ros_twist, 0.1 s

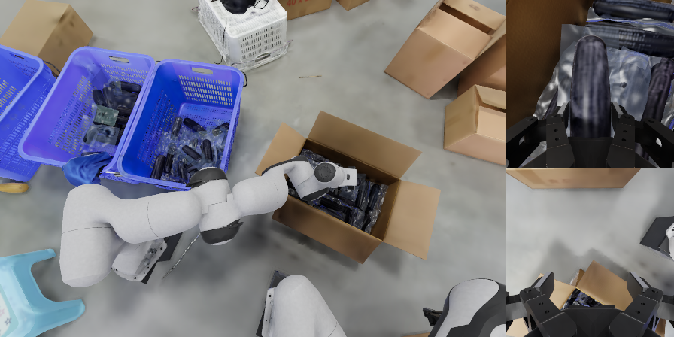R 154 -600 487, 0 -2 -100, -47 88 -2, 85. L 542 -374 114, 33 -39 -86, -93 -29 -23, 46. Camera 115 -107 1134, 31 12 -94, 36 -93 0

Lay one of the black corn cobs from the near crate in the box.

right_twist: {linear: {x: 0.000, y: 0.000, z: 0.000}, angular: {x: 0.00, y: 0.00, z: 0.00}}
right_gripper: {position: 0.085}
left_twist: {linear: {x: 0.000, y: 0.000, z: 0.000}, angular: {x: 0.00, y: 0.00, z: 0.00}}
left_gripper: {position: 0.060}
